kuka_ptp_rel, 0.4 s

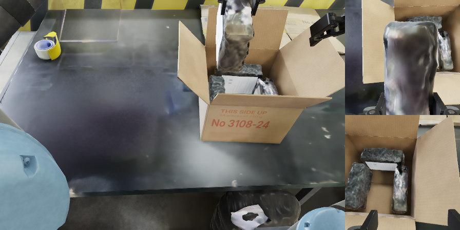R joints -73 -55 -111 -78 82 15, 378 -393 422, 48 -2 -88, -1 -100 2, 87. L joints -132 -102 -55 -101 96 -35, 377 -152 505, 26 -8 -96, -13 -99 5, 58. Camera -117 18 761, 64 -5 -77, -5 -100 3

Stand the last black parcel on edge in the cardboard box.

R: GRIP(87.1)
L: PTP_REL {A1 0.97, A2 -3.19, A3 5.70, A4 1.56, A5 -5.15, A6 -0.80}
L: GRIP(18.7)
